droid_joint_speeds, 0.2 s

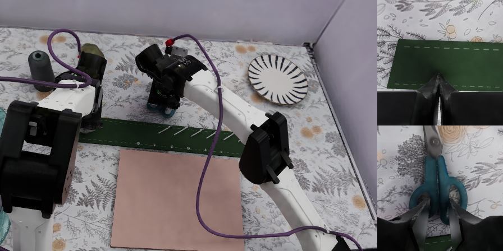R joints 37 157 149 -59 28 48, 496 7 18, 55 -17 -82, -27 -96 2, 28. L joints -14 113 75 -28 -4 -7, 409 215 20, 40 -3 -92, -9 -100 -1, 0. Camera -112 203 858, 52 -25 -82, -13 -97 22

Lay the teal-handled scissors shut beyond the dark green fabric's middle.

[0.00, 0.00, 0.00, 0.00, 0.00, 0.00, 1.00, 0.00, 0.00, 0.00, 0.00, 0.00, 0.00, 1.00]
